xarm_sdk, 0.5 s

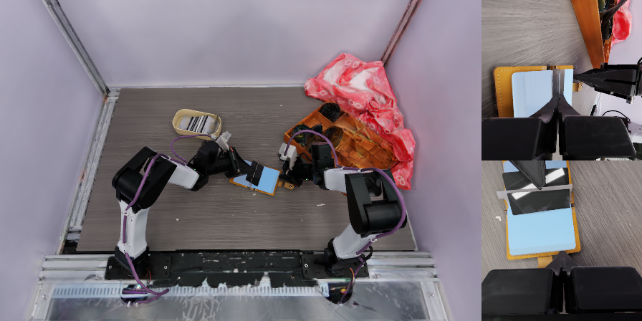R 309 -163 19, 35 76 -55, 91 -42 0, 0. L 331 -53 33, 39 -83 -39, -15 -48 87, 0. Camera -158 -29 966, 49 1 -87, -1 -100 -2
right.set_servo_cartesian([309.4, -162.5, 18.8, 179.6, -56.7, 65.7])
right.set_gripper_position(0)
left.set_servo_cartesian([330.8, -53.4, 32.8, 114.3, -18.1, 17.1])
left.set_gripper_position(3)

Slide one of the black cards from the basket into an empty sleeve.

right.set_servo_cartesian([305.4, -163.3, 13.1, 180.9, -55.2, 64.5])
left.set_servo_cartesian([326.6, -60.4, 30.4, 112.4, -16.2, 17.1])
left.set_gripper_position(0)
